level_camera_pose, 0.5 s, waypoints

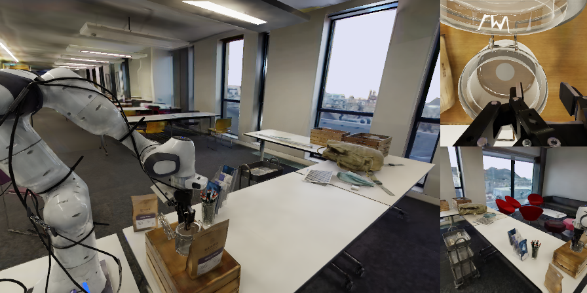R -124 505 718, 1 100 0, -58 1 81, 49. Camera 717, 1 26 97, 100 -3 0
R469626430501600500442501581049

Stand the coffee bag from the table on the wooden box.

R462606436500600500444501583088
